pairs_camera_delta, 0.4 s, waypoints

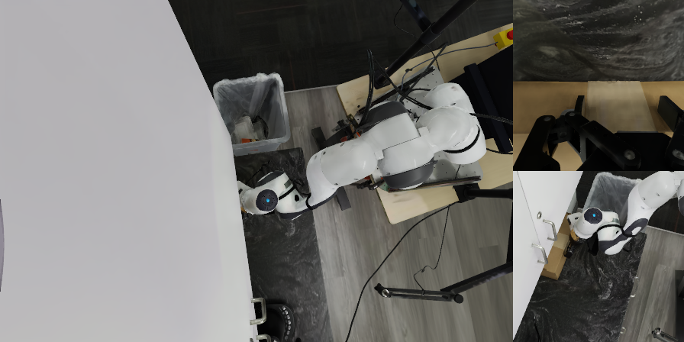R -86 137 1104, -35 13 93, 12 99 -9, 88. Camera 1367, 0 -8 -100

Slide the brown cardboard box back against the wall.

position x=-13 y=+6 z=-1 rotation rx=+0.9 ry=-0.3 rz=-1.4 grip=-1
